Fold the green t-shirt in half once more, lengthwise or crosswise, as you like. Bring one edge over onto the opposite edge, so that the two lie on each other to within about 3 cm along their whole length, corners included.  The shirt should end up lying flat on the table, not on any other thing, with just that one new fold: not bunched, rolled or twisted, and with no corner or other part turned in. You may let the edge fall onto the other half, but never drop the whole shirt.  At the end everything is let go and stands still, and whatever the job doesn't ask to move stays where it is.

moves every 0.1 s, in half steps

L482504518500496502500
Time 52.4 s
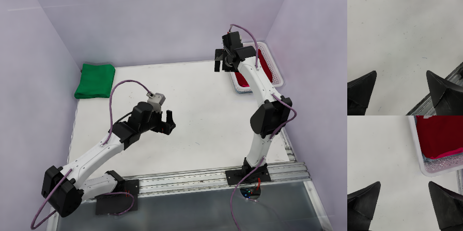C561 R565684419519574564598487486090 L490697354554557562584469455089

L462508537502494504500
L445512553501492506491
L436512564503492506491
L442510561505496507493
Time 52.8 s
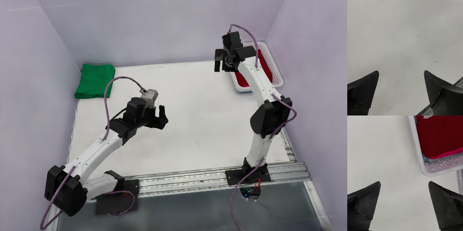C561 R565684419519574564598487486090 L480700362547560565588472463081

L446504563508498505493
L448496565510500505494
L449490572512500503500
L451482576514500503494
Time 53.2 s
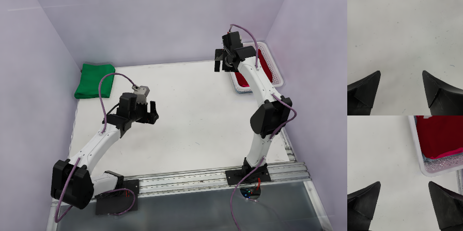C561 R565684419519574564598487486090 L471705368541564565591474468075

L452474582518500502494
L454470582518500502500
L450472584518500502494
L448472583518500504494
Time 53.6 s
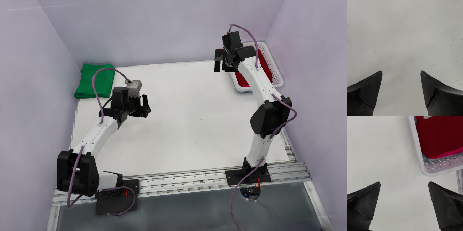C561 R565684419519574564598487486090 L461707378536565567593477472068

L448472583518500504495
L446474585518500504493
L446474585518500504494
L444476585518500506500
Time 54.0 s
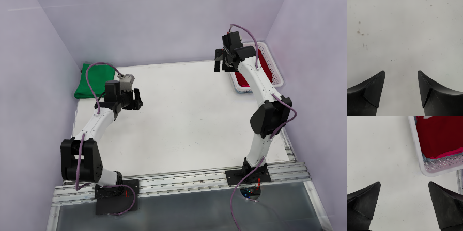C561 R565684419519574564598487486090 L450708389531564570595480476058

L444476585518498506494
L442476585518498506494
L442476585518498506500
L440478585518498506494
